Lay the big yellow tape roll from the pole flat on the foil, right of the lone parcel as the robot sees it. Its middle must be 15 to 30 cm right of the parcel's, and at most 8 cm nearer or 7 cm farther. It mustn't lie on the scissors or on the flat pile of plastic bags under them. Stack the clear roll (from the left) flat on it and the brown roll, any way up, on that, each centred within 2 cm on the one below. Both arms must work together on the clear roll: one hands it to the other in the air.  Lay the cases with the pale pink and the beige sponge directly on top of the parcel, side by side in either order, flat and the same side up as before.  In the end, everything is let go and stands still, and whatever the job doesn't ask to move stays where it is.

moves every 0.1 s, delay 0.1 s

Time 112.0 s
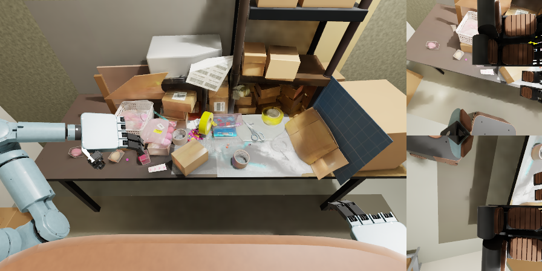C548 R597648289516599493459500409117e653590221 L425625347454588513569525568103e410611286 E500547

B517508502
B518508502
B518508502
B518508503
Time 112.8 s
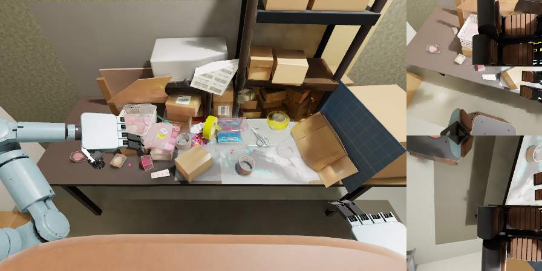C549 R599649285516599493460500408117e656592218 L426627341454588513568525569103e411613280 E500547

B518508502
B518508502
B518508502
B518508503
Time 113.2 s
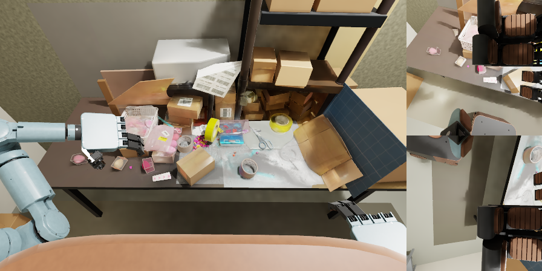C548 R600648288516599493461500408117e658591221 L427626342454588513567525569103e413612281 E500547

B518508503
B518508503
B518508503
B518508503
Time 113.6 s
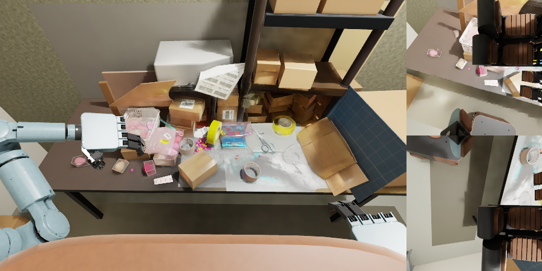C549 R594652284516599493460500408117e651594217 L422629341454588513568525568103e407615279 E500547

B518508502
B518508502
B518508502
B518508503
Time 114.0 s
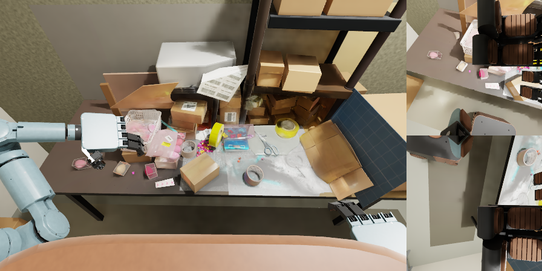C549 R600655286516599493460500408117e657597218 L427632342454588513568525568103e413618281 E500547

B518508503
B518507503
B518507503
B518507502
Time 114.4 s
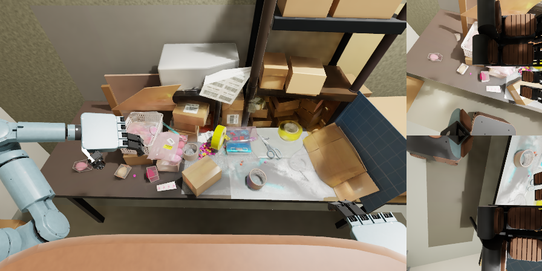C548 R599650289516599493458500409117e654593220 L427627349455588514570525567103e411613288 E500547

B518508502
B518508502
B518508502
B518508503
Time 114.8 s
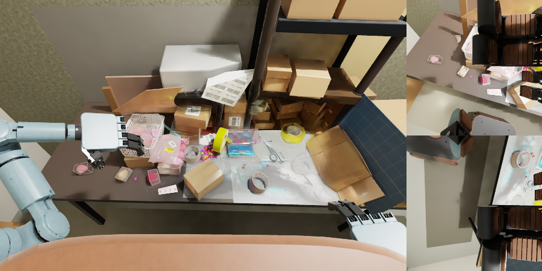C549 R605650283516599493459500409117e662592215 L434627342454588514569525567103e418613281 E500547

B518508503
B518508503
B518508503
B518508502
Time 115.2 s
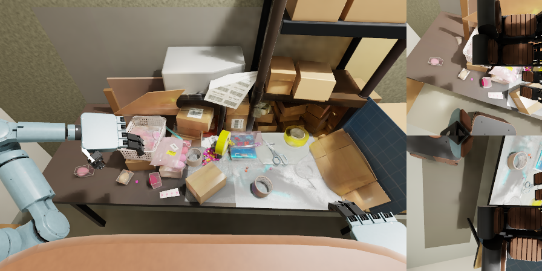C549 R599653290516599493459500409117e655595222 L427630349454588514569525567103e411616288 E500547

B518508502
B518508502
B518508503
B518508503
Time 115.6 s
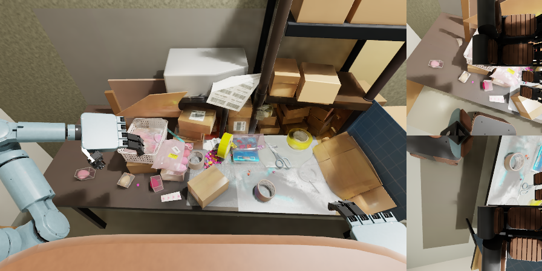C549 R601651286516599493459500409117e657593219 L428628344454588514569525568103e413614283 E500547

B518508503
B518508503
B518508502
B518508502
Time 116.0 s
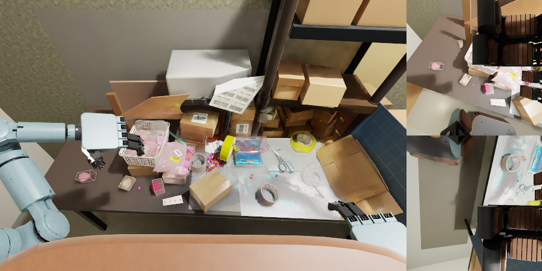C548 R599651287516599493460500409117e656593219 L427628345454588513569525568103e412614284 E500547

B518508502
B518508503
B518508503
B518508503
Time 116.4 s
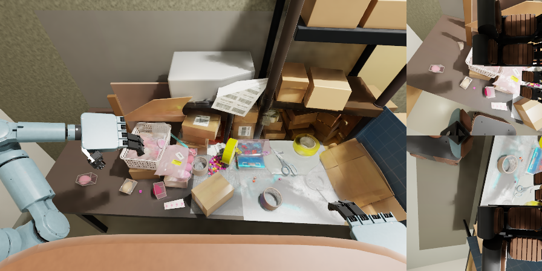C548 R595650283516599493460500408117e651593215 L422627339454588513568525568103e407613278 E500547

B518508503
B518508502
B518508502
B518508503
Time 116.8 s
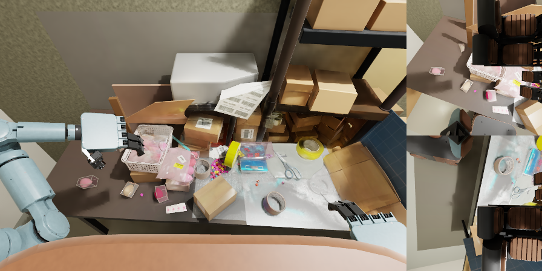C549 R597651286516599493459500409117e653594218 L424628343454588513569525568103e409614282 E500547

B518508503
B518507503
B518507502
B518507502
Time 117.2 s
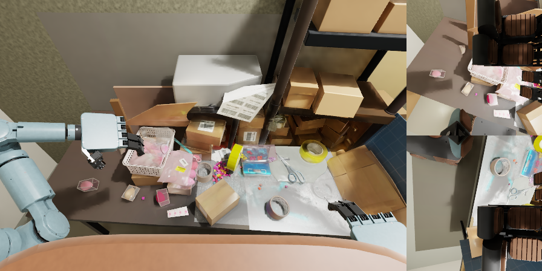C549 R598650288516599493460500408117e655593221 L425628344454588513568525568103e411614283 E500547

B518508502
B518508503
B518508503
B518508503
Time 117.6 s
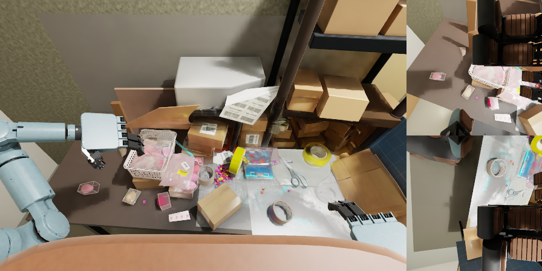C548 R599650286516599493459500409117e656592218 L427627344454588514569525568103e412613283 E500547

B518508503
B518508502
B518508502
B518508502
